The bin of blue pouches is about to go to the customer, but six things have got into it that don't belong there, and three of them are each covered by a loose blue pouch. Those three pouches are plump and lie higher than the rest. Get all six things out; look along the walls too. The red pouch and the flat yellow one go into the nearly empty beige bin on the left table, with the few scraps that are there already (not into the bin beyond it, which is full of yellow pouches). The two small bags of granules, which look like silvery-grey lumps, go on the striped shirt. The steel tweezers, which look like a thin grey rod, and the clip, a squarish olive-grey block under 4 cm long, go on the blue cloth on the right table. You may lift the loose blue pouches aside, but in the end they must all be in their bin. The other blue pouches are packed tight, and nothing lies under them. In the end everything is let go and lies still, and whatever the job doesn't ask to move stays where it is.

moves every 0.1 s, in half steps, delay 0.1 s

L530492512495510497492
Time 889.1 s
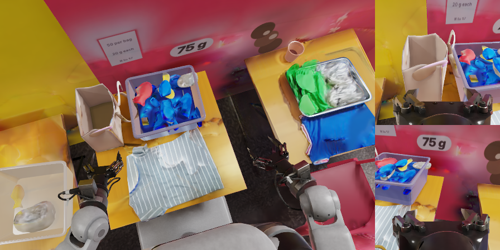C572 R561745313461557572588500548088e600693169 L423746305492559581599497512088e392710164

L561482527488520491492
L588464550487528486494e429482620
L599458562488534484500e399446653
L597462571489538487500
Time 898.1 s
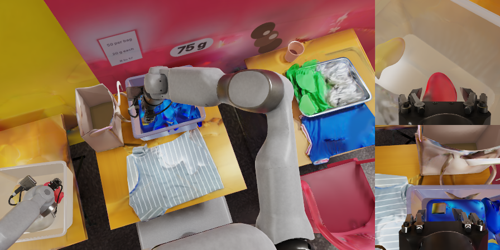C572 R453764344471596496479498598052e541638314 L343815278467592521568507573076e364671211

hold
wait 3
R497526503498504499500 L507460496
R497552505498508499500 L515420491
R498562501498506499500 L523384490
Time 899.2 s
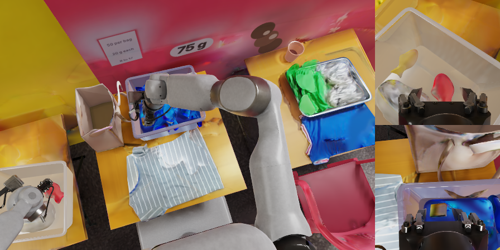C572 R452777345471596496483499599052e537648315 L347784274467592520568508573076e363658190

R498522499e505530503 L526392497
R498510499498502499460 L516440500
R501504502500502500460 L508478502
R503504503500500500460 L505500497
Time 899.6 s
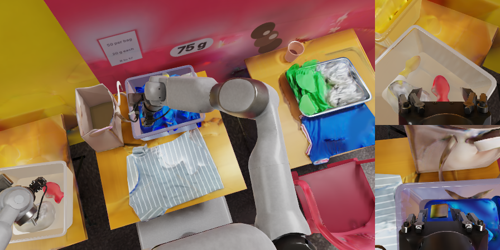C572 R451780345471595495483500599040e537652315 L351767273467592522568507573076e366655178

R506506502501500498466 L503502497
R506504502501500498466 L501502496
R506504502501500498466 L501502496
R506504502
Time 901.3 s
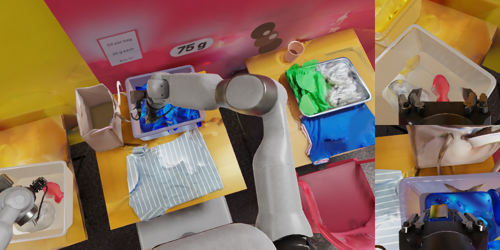C572 R457773345474596497485499599035e543645315 L351767273467592522568507573076e366655178

R582416470500504500490
R612448461496506499490
R614472454494506498490
R622490454493506496490e577444469
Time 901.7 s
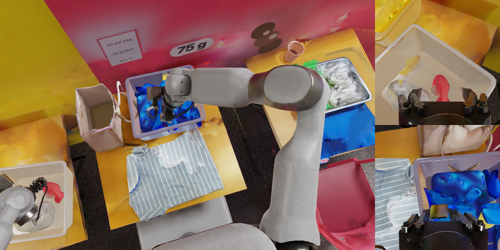C572 R476760341476597499490499599035e560632312 L351767273467592522568507573076e366655178

R620494455495506497490e568444464
R620492460495508497490
R621496458494508498490
R618496461494508498490
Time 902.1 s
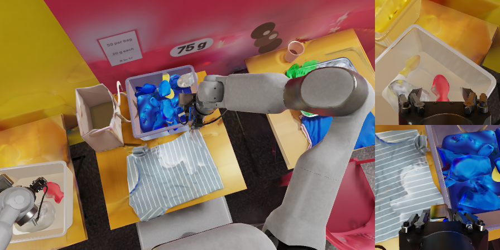C572 R504761334481598496496503600035e576624305 L351767273467592522568507573076e366655178

R617496463494508498490e569468452
R617498471496508499490e563470451
R622500477497508497490
R623504481495510497490 L533494509501504498500
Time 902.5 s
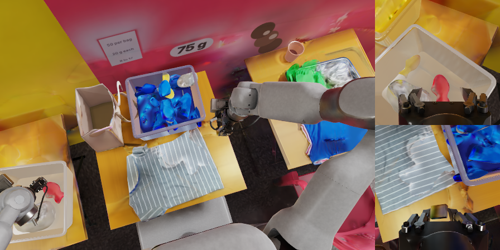C572 R532763327484599494502507600035e592620295 L351767273467592522568507573076e366655178

R620504486496510499490 L566488518499508496500
R621506495501518498490 L605482532498514493500
R623508504503528497490 L622476541497518495500
R622510510505538497490 L635472544498522493500
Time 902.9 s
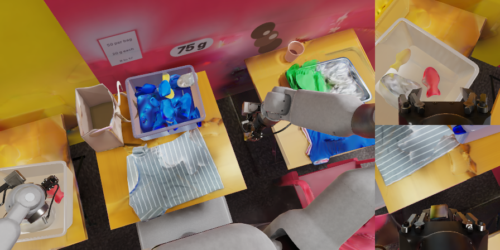C572 R560766323488599493513509599035e606621284 L365765276471593521572507569076e365656183

R624512516509546498490 L638472543500522494500
R625514521511550499490 L637472545500520494500
R624516525512550501490 L640474541498520493500
R624516531512550501490 L637472547500520494500e500526593
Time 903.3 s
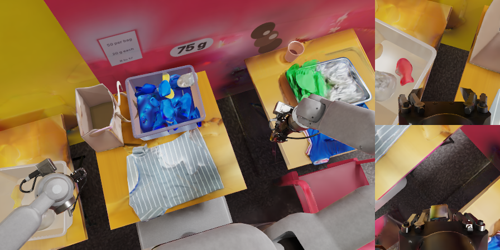C572 R587770324490599501545504589035e618625271 L392761283478595522581505559076e363657197

R623518535514550502490 L636474549500522494500e507530599
R623518543515548504490 L637478551500522492500
R625522544514548504490 L634478556502520494500
R630520547514550504490 L628478563502520494500
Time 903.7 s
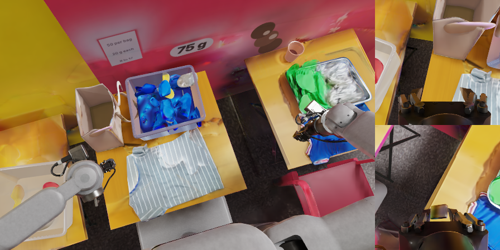C572 R613776328492599511573499569035e625631263 L419757292486596524588502547076e365661218

R630520547515550506490 L624480572502520494500
R630526547517550507490 L615482582502518494500
R628532547516550509490 L613484588501516496500
R612556544514542508490 L605486596502510499500
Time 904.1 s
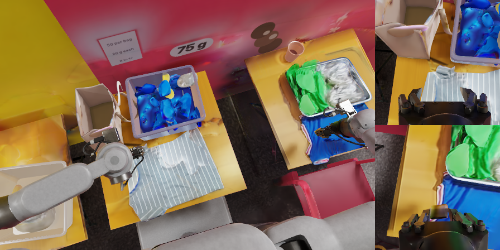C572 R640783334494598521592497539035e629644258 L445754305493597525594498534076e374664243

R601574541514538508490 L603488604504506501500
R563578535512524507490 L592492612505504503500
R539568539509510505490 L586496618505502503500
R517550538508504502490 L569498614503502503500
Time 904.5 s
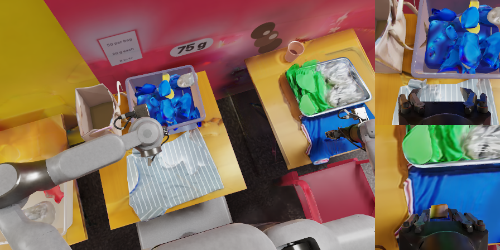C572 R657800337496597526598498521035e632675248 L465752325494596527596498529076e391665264

R510542525508504502490 L558500609
R503528521506502502490 L540500591501500502500
R499522518 L530500574
R497504520505500503514 L513498543
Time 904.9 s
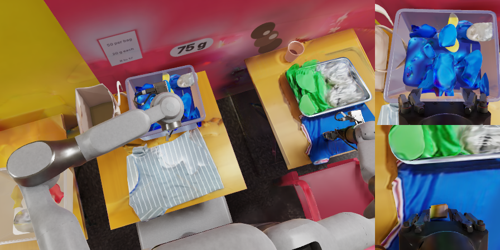C572 R660810338497596527598498519035e627687250 L476753343492596527596500527076e406666276

R497492518505500503512 L503498519
R500488516506500502510 L500496506
R497488518 L501496504
R495488517 L501496504
